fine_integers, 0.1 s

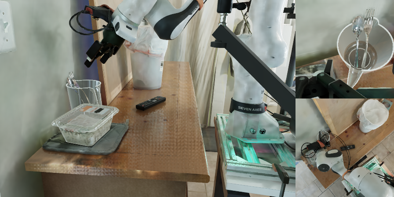R 565 157 208, 65 -13 -75, -23 -97 -2, 88. Camera 215 1003 356, 17 -94 -29, -98 -18 0
56470,15740,20791,28659,-3429,10865,8766

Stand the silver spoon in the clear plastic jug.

55136,15331,20788,28651,-3202,10541,8740
